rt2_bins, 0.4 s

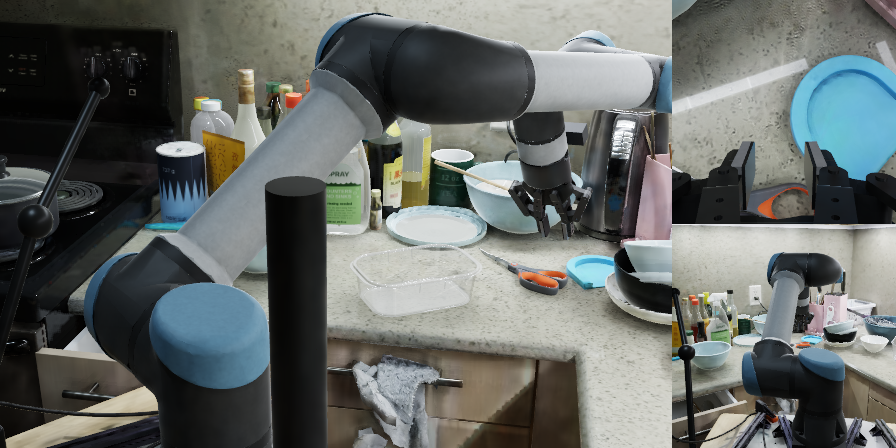R 746 98 85, 39 3 -92, 26 -96 8, 29. Camera -443 -673 631, 63 69 -37, 74 -67 0

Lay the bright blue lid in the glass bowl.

0 133 126 127 128 128 128 169
